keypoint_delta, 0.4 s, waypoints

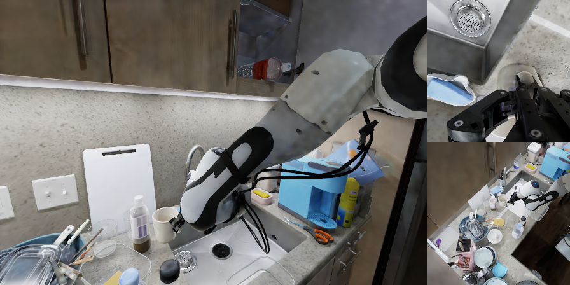R -114 420 525, -42 87 25, -53 -1 -85, 9. Camera 540, 1 21 98, 100 -3 0

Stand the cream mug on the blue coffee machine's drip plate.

R510486493497499494506500509
